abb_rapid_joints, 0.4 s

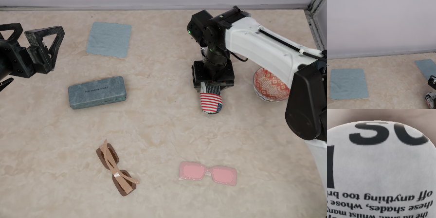R joints 31 142 123 -71 0 28, 410 -160 24, -2 -1 -100, 3 -100 1, 60. L joints -32 66 57 -7 -6 -18, 346 205 332, 87 -42 -27, -35 -90 26, 95. Camera 1 -11 701, 45 -2 -89, -2 -100 1
T_ROB_R: MoveAbsJ [30.5,142.2,122.7,-71.5,0.0,28.4], vmax, fine, tool0;
T_ROB_R: g_MoveTo 60.1;
T_ROB_L: MoveAbsJ [-32.1,65.6,57.4,-6.9,-6.3,-17.8], vmax, fine, tool0;
T_ROB_L: g_MoveTo 95.0;

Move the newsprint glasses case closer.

T_ROB_R: MoveAbsJ [30.8,141.4,124.9,-73.9,-0.1,29.6], vmax, fine, tool0;
T_ROB_R: g_MoveTo 53.3;
